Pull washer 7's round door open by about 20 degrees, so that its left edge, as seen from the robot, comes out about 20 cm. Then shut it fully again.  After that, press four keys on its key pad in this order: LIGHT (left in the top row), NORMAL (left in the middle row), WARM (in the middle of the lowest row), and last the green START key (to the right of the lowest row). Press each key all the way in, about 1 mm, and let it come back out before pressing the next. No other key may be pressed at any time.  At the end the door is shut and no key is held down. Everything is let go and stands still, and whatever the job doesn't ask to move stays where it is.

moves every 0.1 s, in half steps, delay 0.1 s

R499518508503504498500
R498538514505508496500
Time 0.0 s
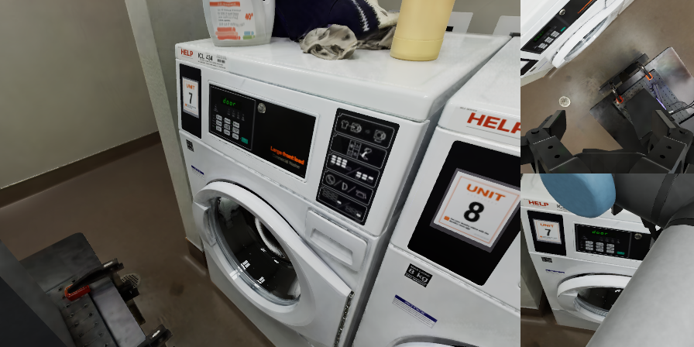C535 R456457353499600498509498400085

R497584532507514492500
R494624548510520490500
R490672566513526487500
R487706578516530485500
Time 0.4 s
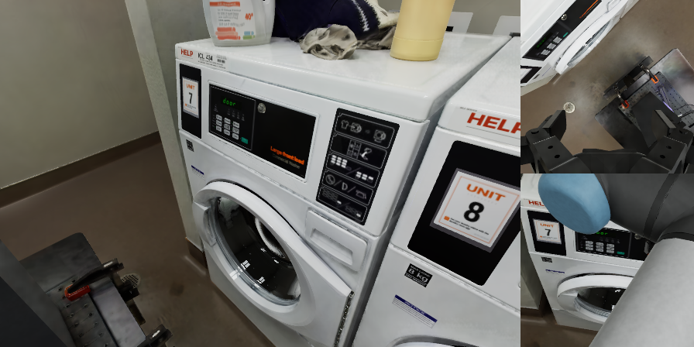C535 R457465357503600501504501400085

R484724585519534483500
R482732589523538480500
R481732587524542479500
R480730586526544478500
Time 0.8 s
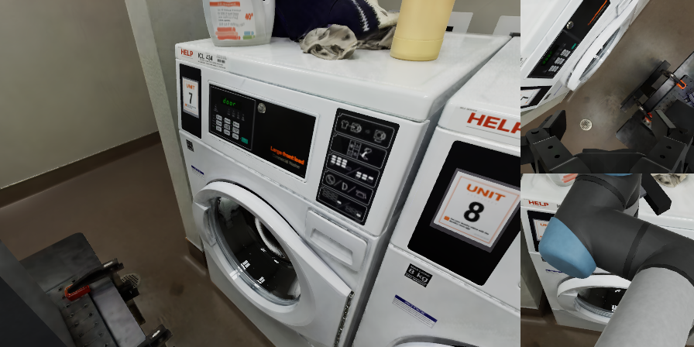C535 R457490367511599507491508401085

R478726583526546478500
R478724580526546478500
R478722577525546476500
R478722577525546476500
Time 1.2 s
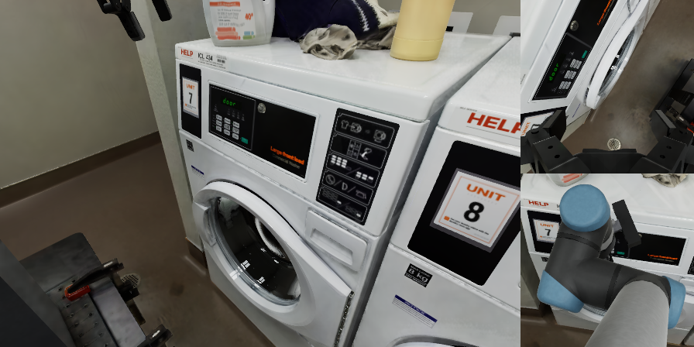C535 R456518378523596515474521406085

R478724577525546476500
R478728577523544477500
R479728574521540479500
R480724573520538480500
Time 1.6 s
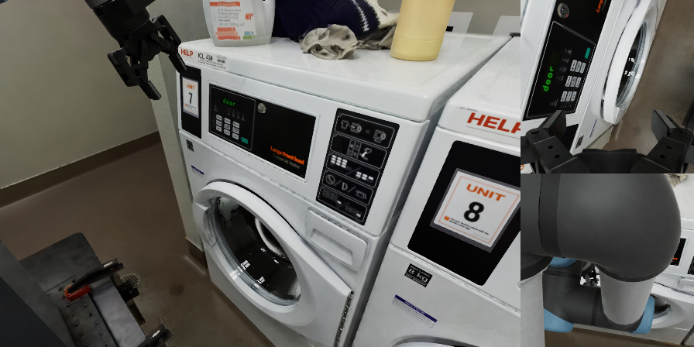C535 R454544389535592519460533415085

R483706566518532484500
R483690561515528486500
R487646545511522489500
R489606531508516491500
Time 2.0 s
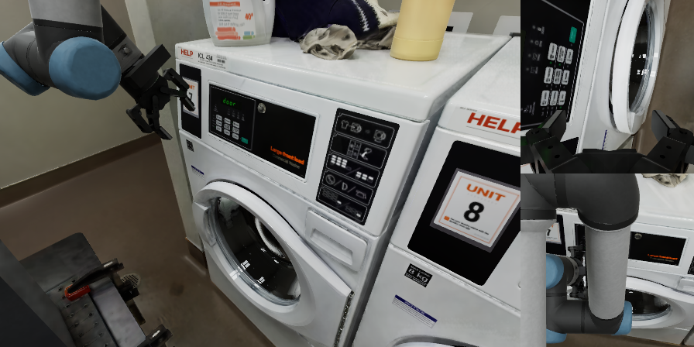C535 R453569398545587521451543424085

R494558515504510495500
R496520501
R499504496
R500496493
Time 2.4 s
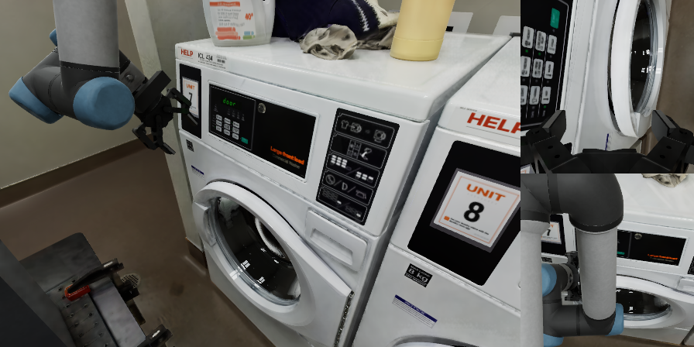C535 R452578401548585521448546428085

R498496494
R499496496
R499498496
R499498496
R499498496
R499500496
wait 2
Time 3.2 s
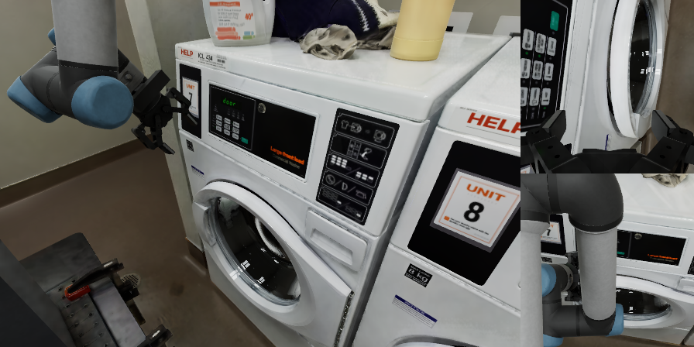C535 R452577400548585520448546428085

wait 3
R504522502499498498500
R508546501496498498500
R514582502495498496500
R520610503492500496500
R525636503490500493500
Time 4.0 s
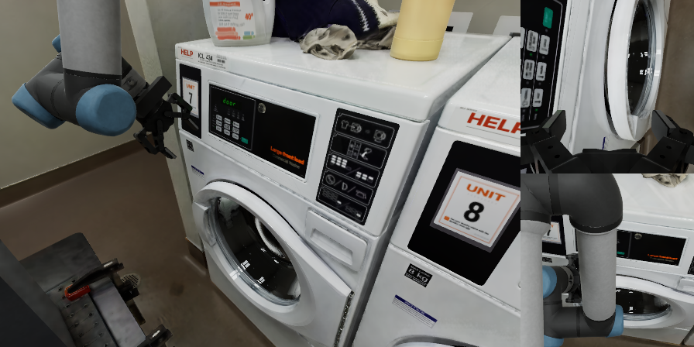C535 R453582400549585519449546427085

R528652501487500493500
R531662501487500493500
R530666500487500493500
R528658501487500493500
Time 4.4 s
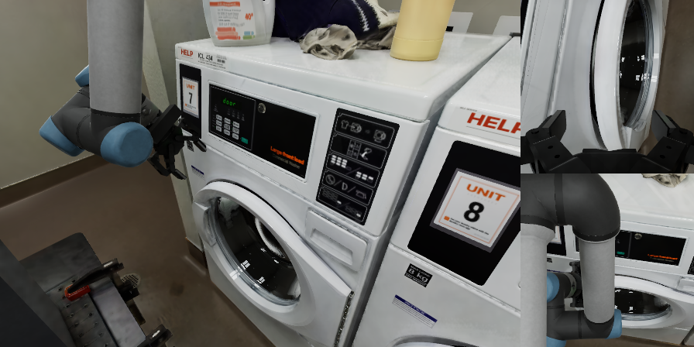C535 R456599400551585515450543425085

R526650501488500494500
R524630499491500494500
R522614499492500496500
R520588497493498498500
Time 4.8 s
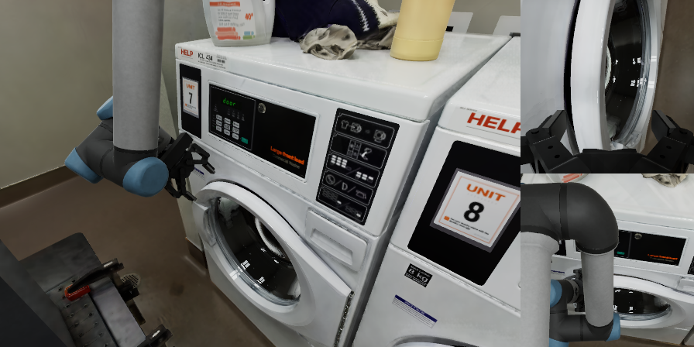C535 R459616401553584511451541423085

R518568497
R515546496
R513530497
R509520496
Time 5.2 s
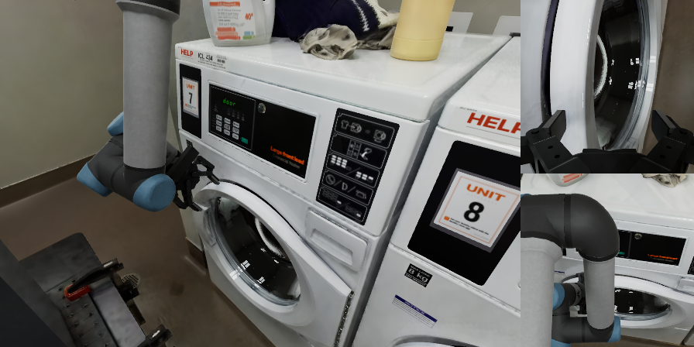C535 R461625401554583510452540422085

R504512495
R493508485
R484504479
R473504465496498505500
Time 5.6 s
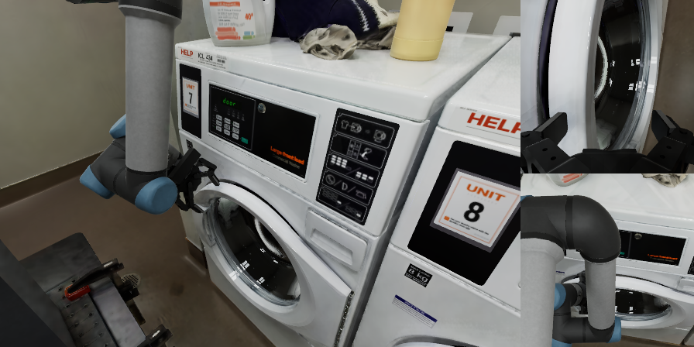C535 R462626400554583510452540422085

R464504452495498506500
R453504438493496508500
R445504429492496509500
R440504418490496510500
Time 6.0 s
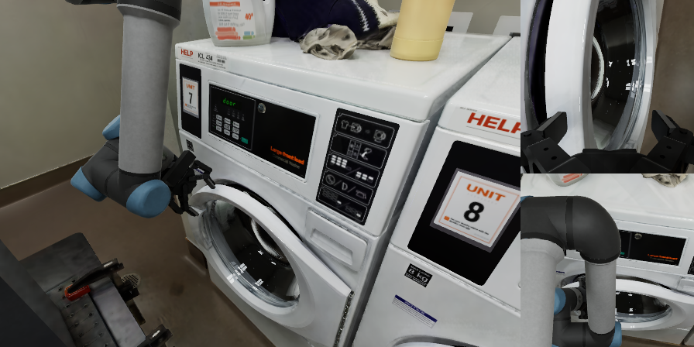C535 R459625396553584509452538421085

R438502412490496510500
R438502406489496511500
R440502405489494511500
R444502407489494509500
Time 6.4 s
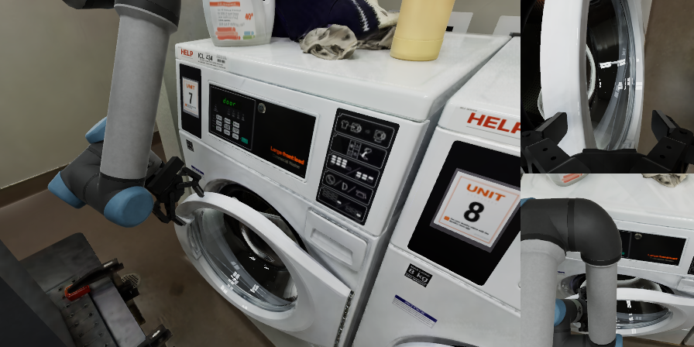C535 R452625386550586506452534419085

R449502410489494509500
R455502418490496507500
R461502426492496509500
R469502440493498508500
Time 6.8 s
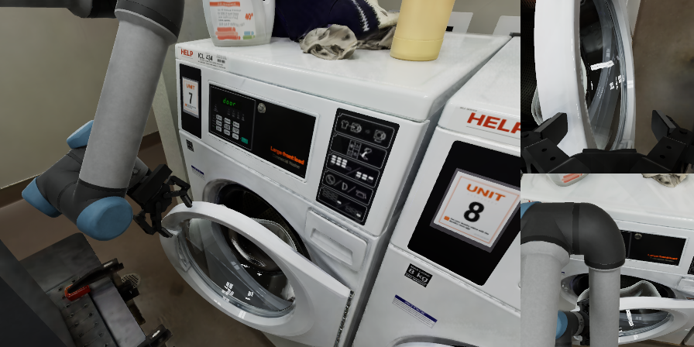C535 R446625376547588503453529416085

R476502453495498506500
R485502471
R491502484
R494504492
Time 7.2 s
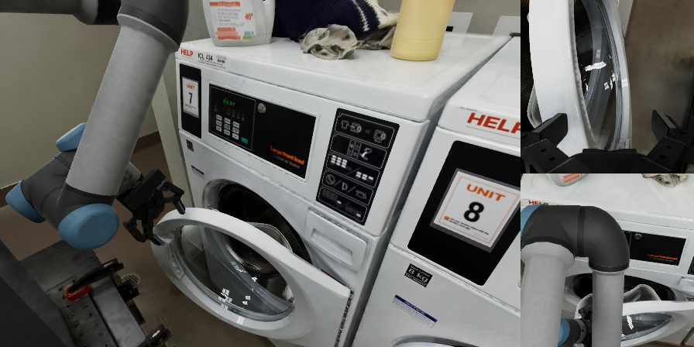C535 R444625370546589502453526415085

R495504496
R496504498
R496504498
R496504498
R496504498
R496504498
R496504498
R499502498
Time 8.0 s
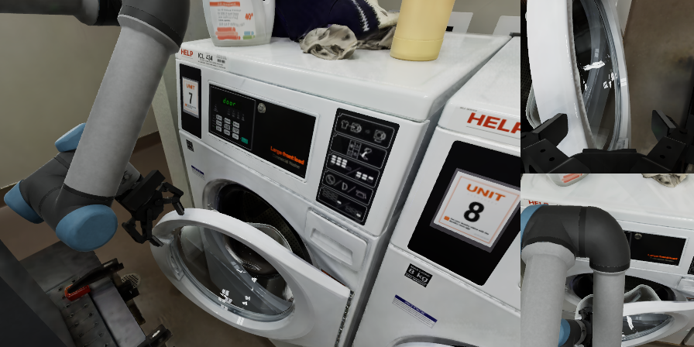C535 R443625369545589502453525415085

hold
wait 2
R494476502498502501491
R485454504496502501491
R484438505492504503461
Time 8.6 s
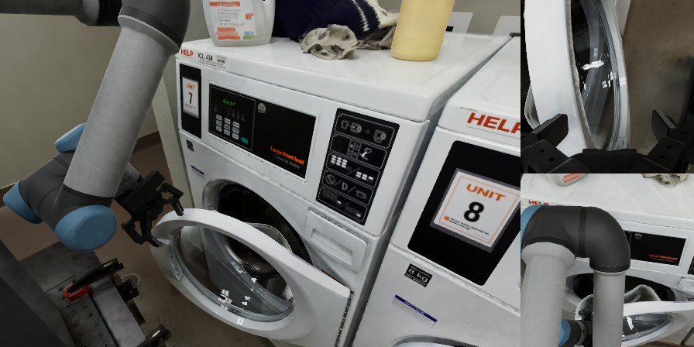C535 R443625369544590501453524415085

R482430506492504503461
R488446504492504503460
R495464504496502501460
R501482502497502500460
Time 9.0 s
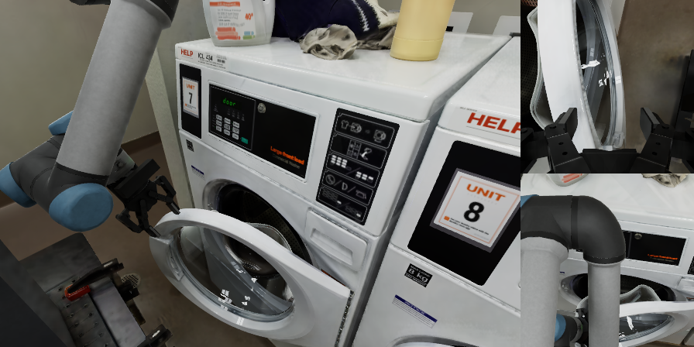C535 R440618369542591498451521415056

R507494502500500497460
R508506501500500497461
R513512500500500497464
R517524499502500499475
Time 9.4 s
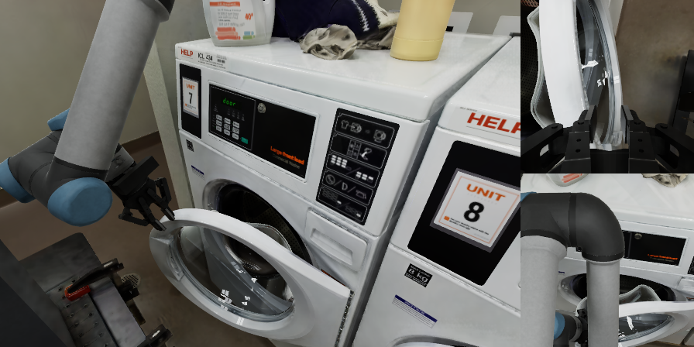C535 R440617369542591497451520415019

R522534499502500499488
R522534506
R523532510
R521520521
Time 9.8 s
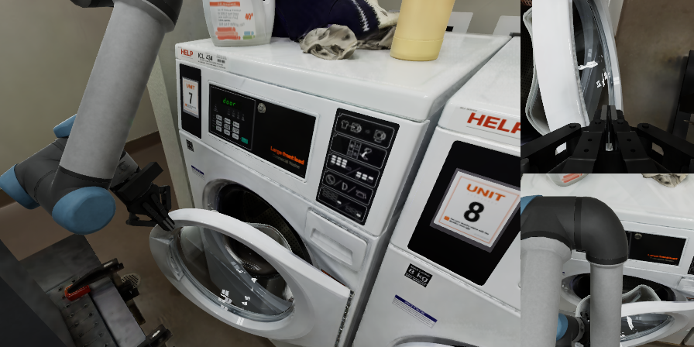C535 R442621369542591497451520415001

R519508531503502498499
R520502543505502496499
R523498553506504495499
R530496565507504492499
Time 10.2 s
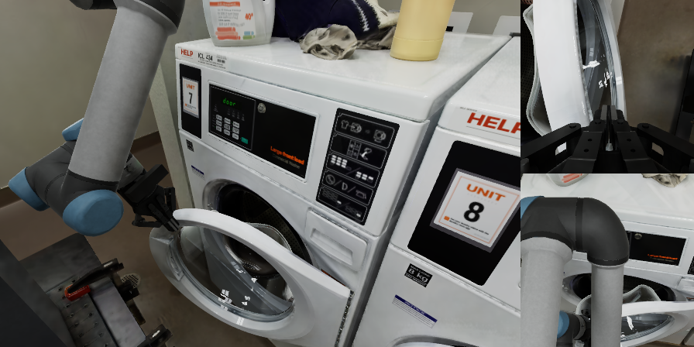C535 R443623371542591497451520415001

R537496575508504491499
R544496584510504490499
R550496592511506489499
R557494597511506489499
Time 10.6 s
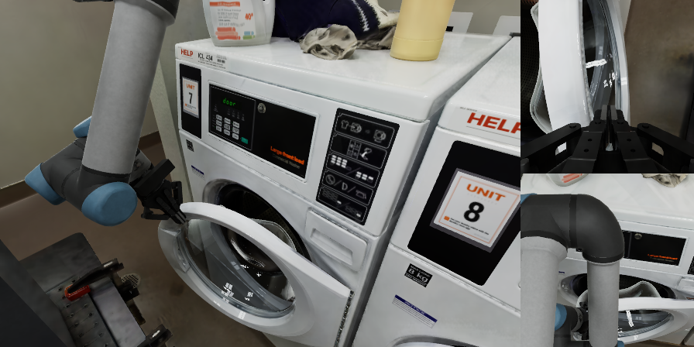C535 R447624379544590499450524417001

R559494601513506487499
R563494598513506487499
R564494597511506489499
R564494590511506489499
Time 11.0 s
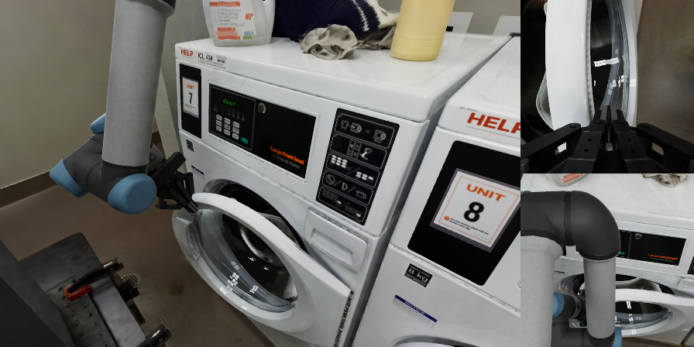C535 R453624389547588502449529419001

R562492584510504490499
R555492571510504490499
R550492562508504491499
R542492548507504492499
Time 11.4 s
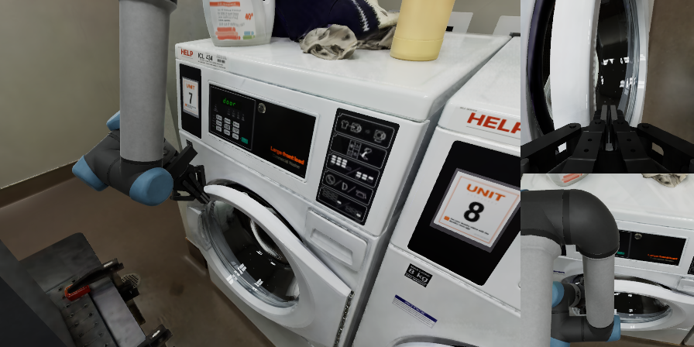C535 R459624398550586505449534421001

R534492537505502494499
R524490525504502495499
R514490515
R509490508
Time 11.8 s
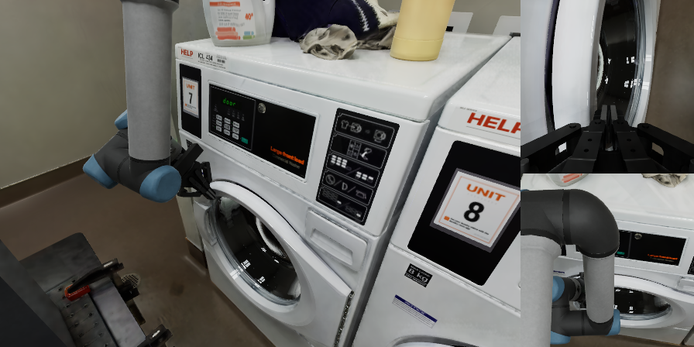C535 R462625402552585506449536422001

R508490507
R508490507
R508490507
R508490507
R508490507
R505492506
R504494505
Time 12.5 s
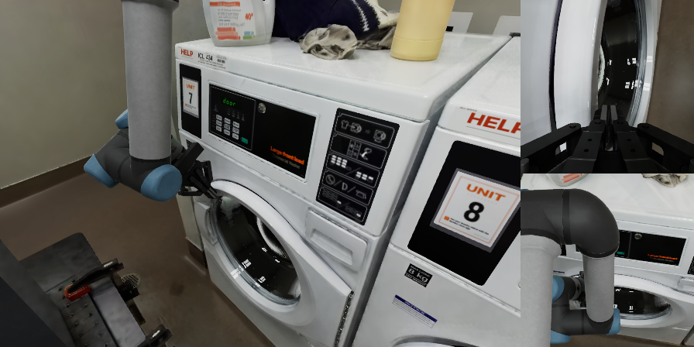C535 R463624403552585506449537423001

R502498503
hold
hold
hold
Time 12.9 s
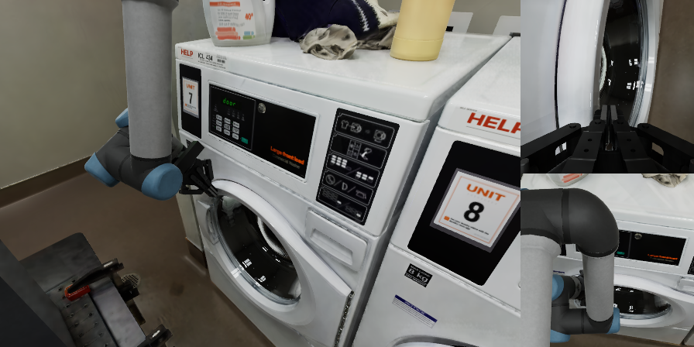C535 R464623404553585506449538423001

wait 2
R491490492507498500499
R483476485514498499499
R476448478528496497514
R468424471536494495500
R467388477547492492517
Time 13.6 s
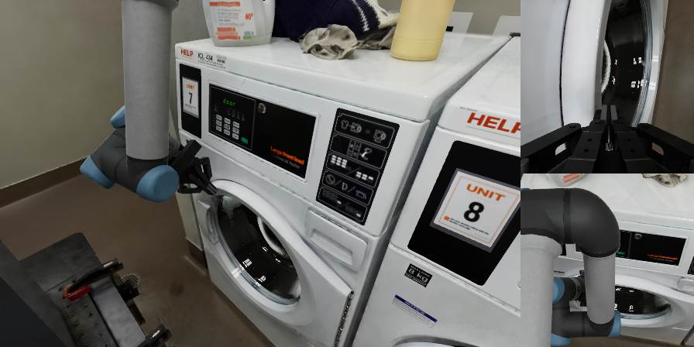C535 R463620403554583512450543425001

R469360483553492490517
R480332500557492489525
R489312516560490489522
R506314534560490489535
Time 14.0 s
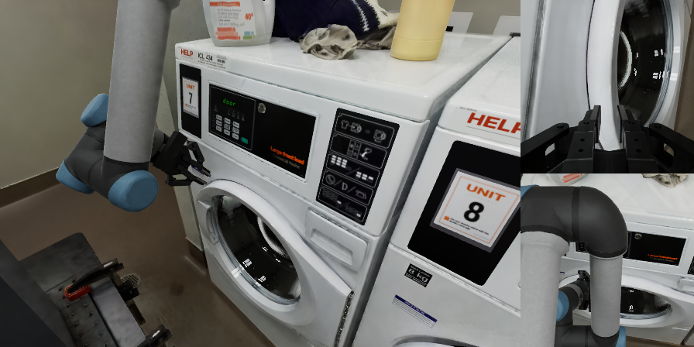C535 R460604401557576530454560435018

R516320548559490488535
R527354555554492489531
R534382557550492490525
R533422550540494492506
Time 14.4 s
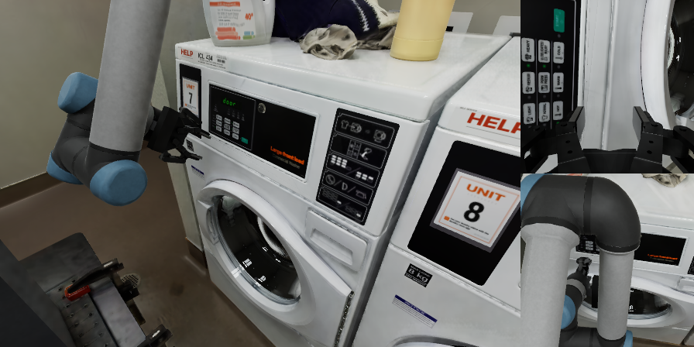C535 R461583406559564550460577450051

R531452544532494496500
R521478527520496497495
R511494514510498500494
R504504505
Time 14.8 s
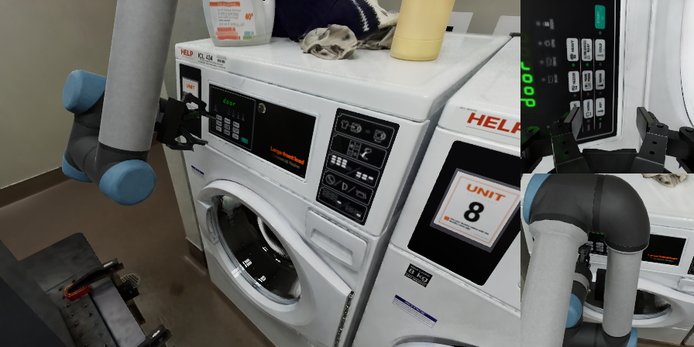C535 R465576412560554560463584461056

R498506501
R497506500
R497506500
R496506498
R496506498
R496506498
R497506500
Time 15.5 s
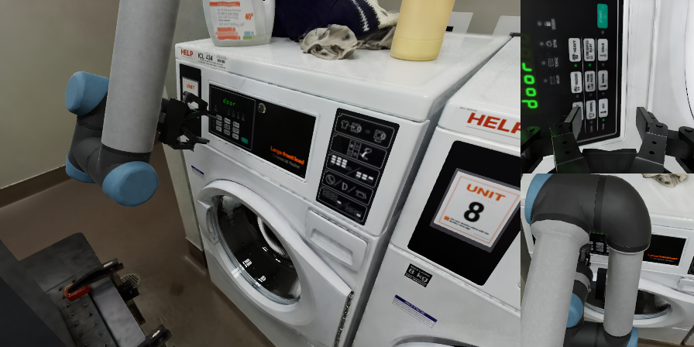C535 R466576412559553560463585461056

R497504500
hold
hold
hold
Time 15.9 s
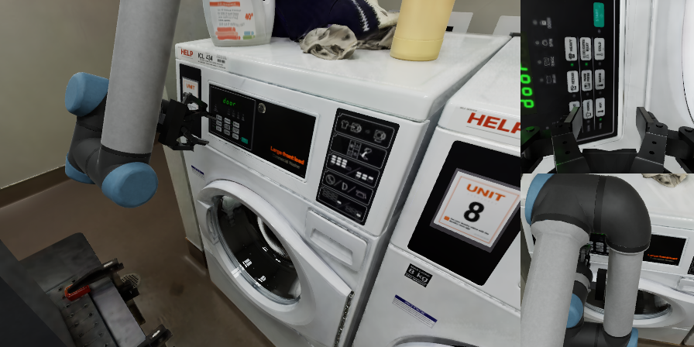C535 R465577412559554560463584461056

hold
R506500505
R513502513
R517502515
R518502517
R517500515
R515498513
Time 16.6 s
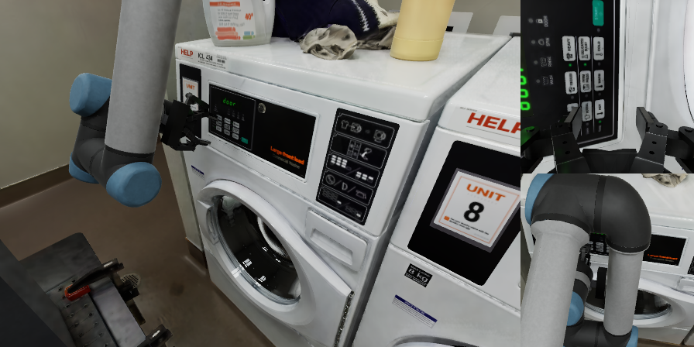C535 R466578413559554560462584461056

R511496511
R509496508
R508494507
R506494505
